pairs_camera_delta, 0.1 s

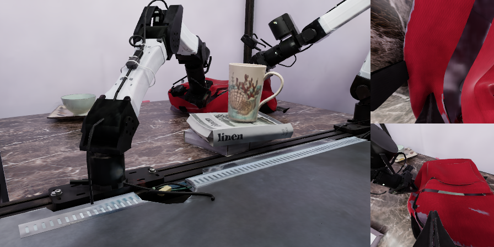R 210 -179 1147, -75 39 53, 49 -22 84, 4. L 61 -55 1168, 18 68 71, 43 -70 57, 0. Camera 269, -1 -97 -25

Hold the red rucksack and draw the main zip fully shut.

R: position x=+18 y=+8 z=+1 rotation rx=-1.1 ry=-6.4 rz=-3.9 grip=-4 | L: position x=-2 y=+13 z=-1 rotation rx=-1.7 ry=+0.0 rz=+0.4
